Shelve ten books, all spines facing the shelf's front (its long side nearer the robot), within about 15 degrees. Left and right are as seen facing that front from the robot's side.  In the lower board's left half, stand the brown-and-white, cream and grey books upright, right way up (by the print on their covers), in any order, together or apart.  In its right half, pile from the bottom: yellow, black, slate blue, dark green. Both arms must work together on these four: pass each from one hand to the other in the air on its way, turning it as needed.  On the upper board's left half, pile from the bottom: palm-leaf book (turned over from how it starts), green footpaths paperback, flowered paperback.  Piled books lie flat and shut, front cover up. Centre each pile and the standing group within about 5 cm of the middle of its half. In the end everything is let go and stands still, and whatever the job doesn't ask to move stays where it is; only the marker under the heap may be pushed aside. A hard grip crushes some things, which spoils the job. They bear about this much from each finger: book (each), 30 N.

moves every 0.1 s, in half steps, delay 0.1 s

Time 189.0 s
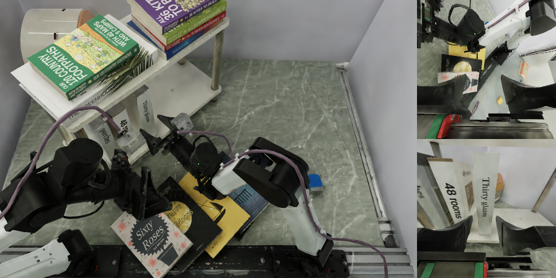C560 R466699378429474566569499573058 L480674315582547532556445438084

R501508503
hold
hold
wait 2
R516514482498494496500
R532530461493490489500
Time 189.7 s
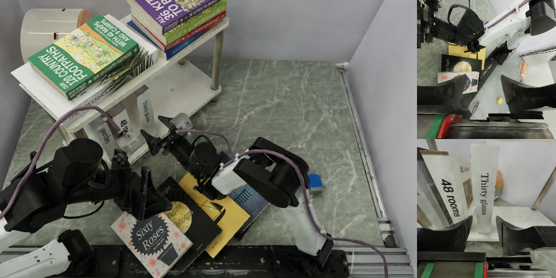C560 R466701378430477567569499572058 L480674315582547532556445438084

R535532456491488487500
R538534477487488483505
R539542501483488478505
R537554509480488476500
R545574526474490470505
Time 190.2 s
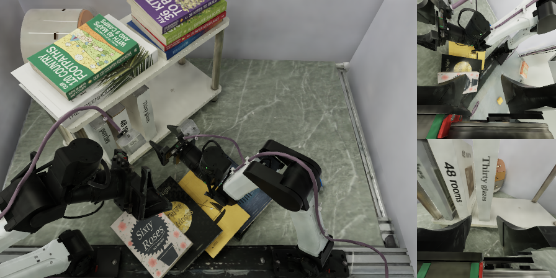C560 R473707374426488566567496575062 L480674315582547532556445438084

R542584531470488465505
R533576523472486469500
R537576528469486467506
R536570529467486465505
R523548524476486474500
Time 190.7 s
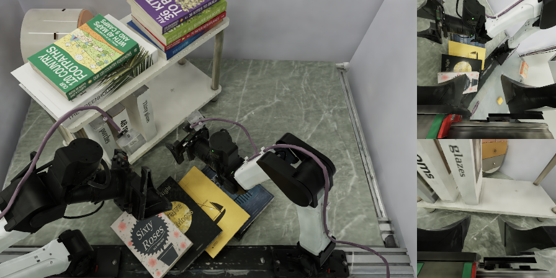C560 R483721381425517564564497577071 L480674315582547532556445438084

R528544522476486471505
R534548517473482467505
R539548513467480463508
R547546511465480462505
R546542491461478461508
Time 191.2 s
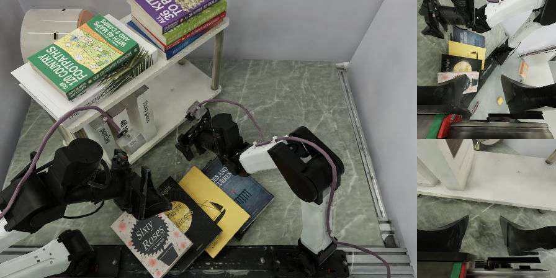C560 R490729386427538557561498579078 L480674315582547532556445438084

R543542473459476460506
R542532460455474463505
R541524453451472465500
R542508448448472470500
R541498445446472473500
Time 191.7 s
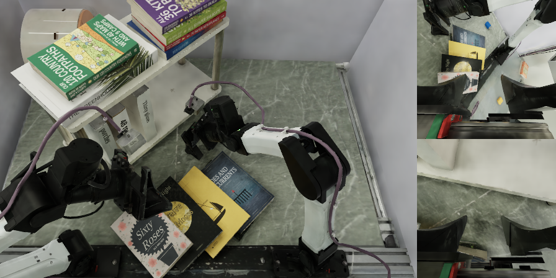C560 R497733385434564538553504585086 L480674315582547532556445438084

R537492441443474478500
R536492435438474482500
R532496433434476489500
R531502432429480493500
R527504430426482498500
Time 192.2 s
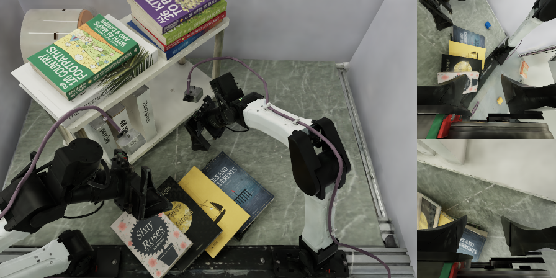C560 R501724381438577514544520587086 L480674315582547532556445438084

R522494431425486503500
R515486431427488511500
R512480432427490516500
R513478430427494518500
R511476434428496521500
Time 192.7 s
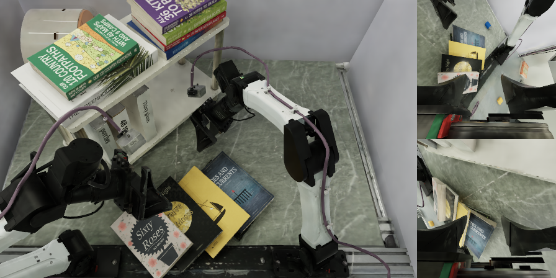C560 R504720374436575484539550577086 L480674315582547532556445438084

R516476430429496524500
R516474430431498528500
R524476423434500530500
R528478421435500532500
R537488410437502534500
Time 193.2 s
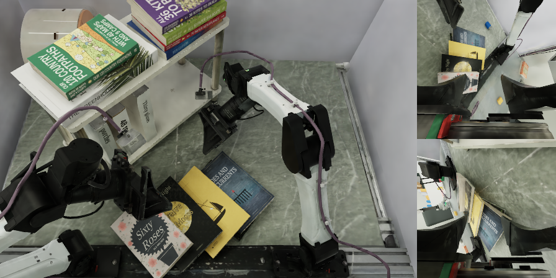C560 R507716367430562465533572561086 L480674315582547532556445438084

R541494403439504533500
R533496417447506528500
R523490429459508524500
R513482445467510522500
R511482448469512519500
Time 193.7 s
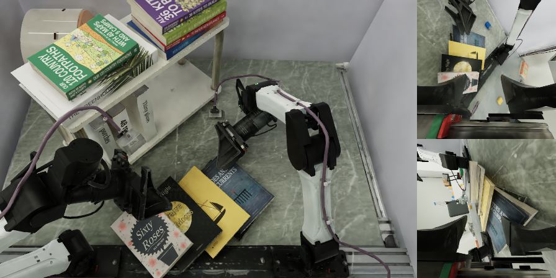C560 R515719352425544451525588540086 L480674315582547532556445438084

R510476457473512516500
R507472466479512515500
R505472473482512514500
R503474476481512512500
R504474479481512512500
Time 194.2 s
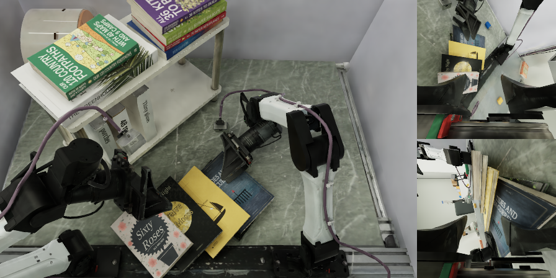C560 R518721344423537448523592531086 L480674315582547532556445438084

R501476484484512511500
R501476484484510511500
R499476483482510510500
R499476487485510509500
R499476490483510508500
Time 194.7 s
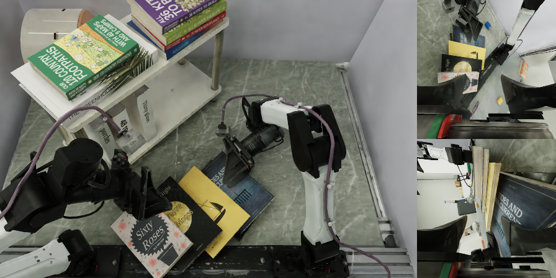C560 R519721342422534448522593528086 L480674315582547532556445438084

R499476494486508508500
R498476496486508508500
R498476496486508508500
R498476496486510508500
R497478498487508506500
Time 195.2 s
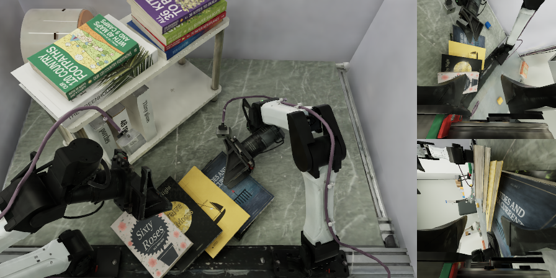C560 R519720341421533448521594527086 L480674315582547532556445438084

R498482496488508504500
R498488496492504502500
R498496496
hold
hold
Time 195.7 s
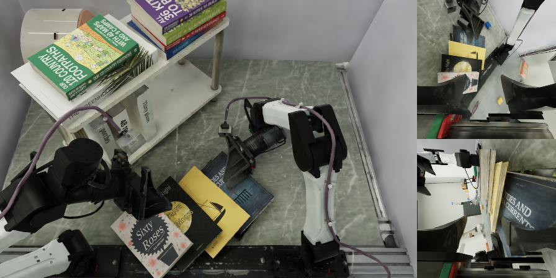C560 R518717341418528449520596521086 L480674315582547532556445438084

hold
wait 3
R493510496499502497500
R486516492500504496500
R478518486500504496500
R469512490
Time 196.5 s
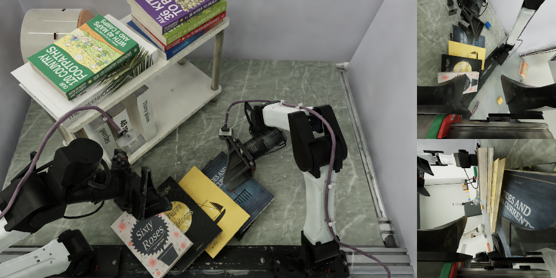C560 R519719340418528450522596519086 L480674315582547532556445438084

R460508492506502501500
R458508492505502503500
R466508493504502498500
R474508496505502496500
R478506501511502493490
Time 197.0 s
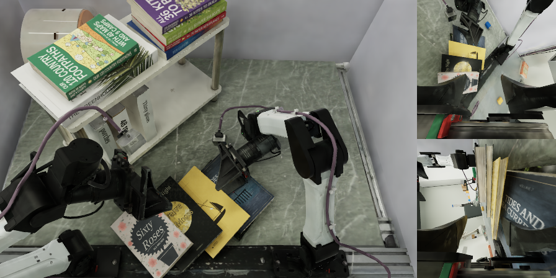C560 R513721336419530450524595518086 L480674315582547532556445438084

R482502506515502491490
R481502504519500488481
R478502501520500487481
R476504497518500490481
R476504492514500492481
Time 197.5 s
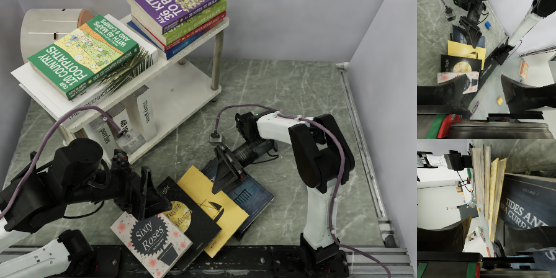C560 R511721335420538453529592525061 L480674315582547532556445438084

R480510497509500496481
R480510497506498499481
R483508497502498501481
R485506498501498503481
R489510498499498502481
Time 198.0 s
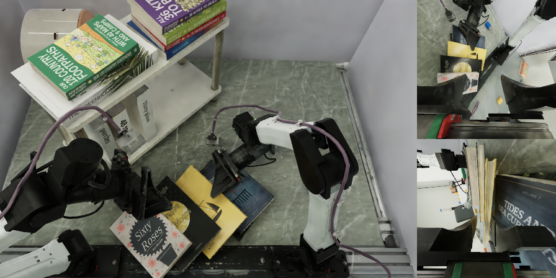C560 R510724334422543455532590531025 L480674315582547532556445438084

R491512499497498501483
R493514500496500502486
R491512499496500502489
R491510499496500502494
R491508499496500502494
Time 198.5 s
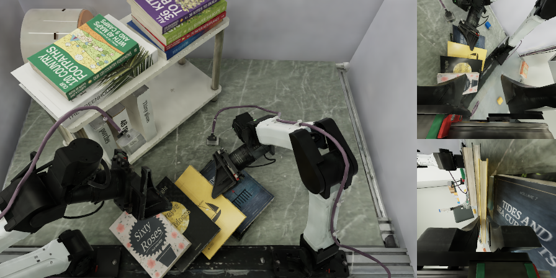C560 R510725334422544455532589531013 L480674315582547532556445438084

R491506499496500502494
R491508499
R491506499
R491506499
R493504500
